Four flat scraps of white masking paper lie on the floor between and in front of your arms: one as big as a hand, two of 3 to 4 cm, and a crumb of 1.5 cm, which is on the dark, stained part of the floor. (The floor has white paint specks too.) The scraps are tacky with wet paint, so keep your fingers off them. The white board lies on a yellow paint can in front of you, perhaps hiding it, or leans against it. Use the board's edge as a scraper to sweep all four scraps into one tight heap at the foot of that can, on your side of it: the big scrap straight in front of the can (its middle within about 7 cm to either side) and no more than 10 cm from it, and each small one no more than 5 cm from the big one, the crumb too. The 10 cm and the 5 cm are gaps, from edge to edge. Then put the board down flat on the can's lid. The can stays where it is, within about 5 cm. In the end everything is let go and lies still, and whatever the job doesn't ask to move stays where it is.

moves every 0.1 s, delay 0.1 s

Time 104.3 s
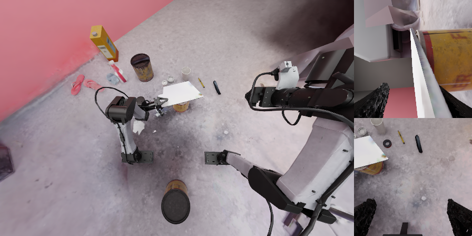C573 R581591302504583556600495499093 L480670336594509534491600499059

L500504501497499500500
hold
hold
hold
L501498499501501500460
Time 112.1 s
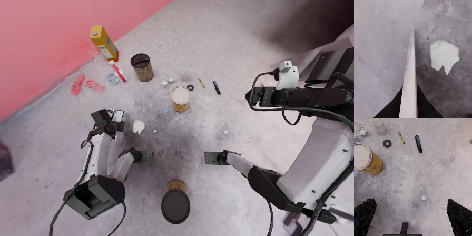C573 R581591302504583556600495499093 L396663291469588536593535493010

L495497497498497502491
L497498499
hold
hold
hold
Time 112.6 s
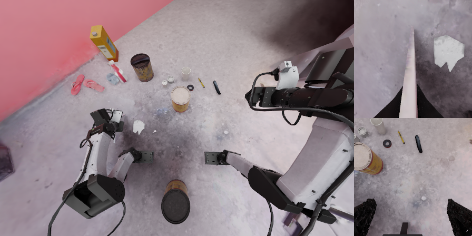C573 R581591302504583556600495499093 L394662290466588532593537496010

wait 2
L502505502
L503510502501500500491
L508513501
L513515501
L522520495500500498491
L526521489498501495491
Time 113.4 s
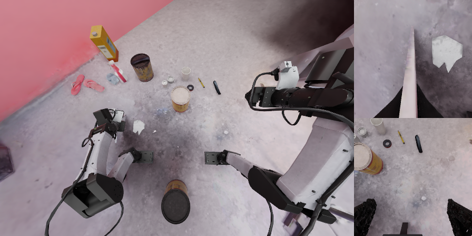C573 R581591302504583556600495499093 L397664290467589532593536495010

L530522483496500492491
L535522478494500489491
L536519476493498492491
L536519473492495495491
L543517474492494495491
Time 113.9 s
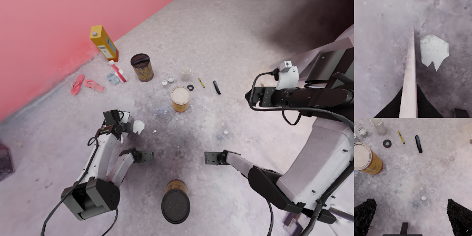C573 R581591302504583556600495499093 L406667289470590531594533494010

L546515475492492495491
L549513476492492494491
L549510479492491493491
L549509480492491493491
L549508480492490493491
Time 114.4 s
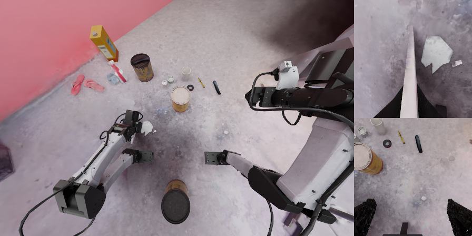C573 R581591302504583556600495499093 L424667289470590531594533495010

L548509479492490494490
L547508480492490495490
L546508481492491496490
L545507482493491497490
L544507482493492497490
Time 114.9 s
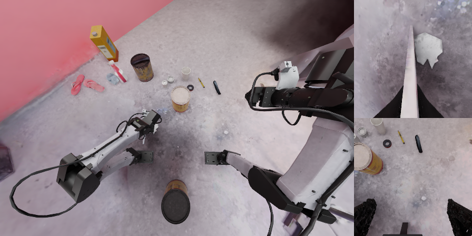C573 R581591302504583556600495499093 L444667289470591529595531498010

L543506483493492498490
L541506484493492499490
L540506485493493500490
L538505485493493501491
L537505485493494502491
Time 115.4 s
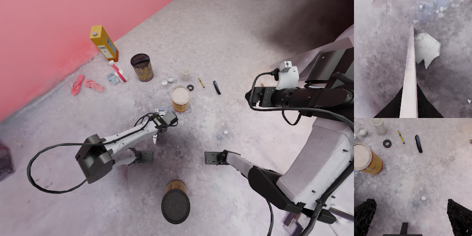C573 R581591302504583556600495499093 L463667289469591528595531502010

L535504485493494503491
L532504484493495504491
L529503484493495506491
L527503484493495507491
L524502485493496509491
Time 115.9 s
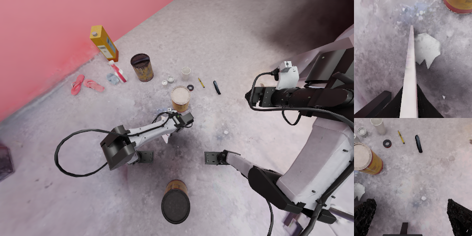C573 R581591302504583556600495499093 L483666290470591527595529506010

L519501485493496512491
L512498485493497515491
L504495485492497518491
L494493484492498520491
L486491484492499521491
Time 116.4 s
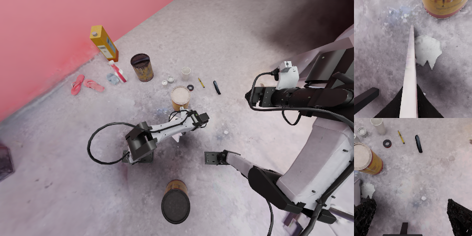C573 R581591302504583556600495499093 L501666292469591527595530509010

L480491483492499521491
L478491483492500521491
L476491484492500520491
L476492484492501520491
L475489484493501518491
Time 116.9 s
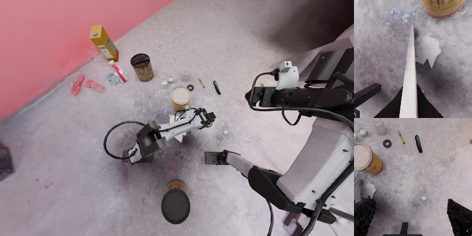C573 R581591302504583556600495499093 L505663292463589525593535510010

L475485484493501515491
L483481481492501509491
L493478478491500503491
L511473472489504494491
L525469466488507488491
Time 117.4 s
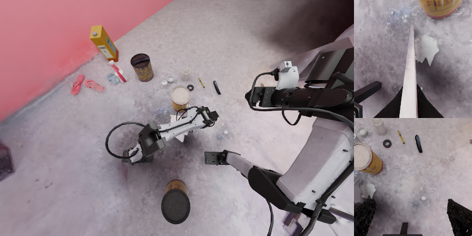C573 R581591302504583556600495499093 L508659292466591524594533510010

L546469473491512479491
L563469483495516471491
L575472492498517467491
L582475498500517464491
L584476497499519464491
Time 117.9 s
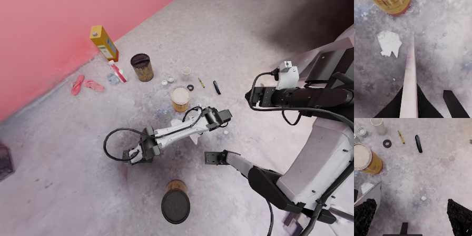C573 R581591302504583556600495499093 L532650289501597524600500498010

L585482495497520464491
L583491496496522465491
L582499500495522465491
L584514498494521467491
L585525496493520469491
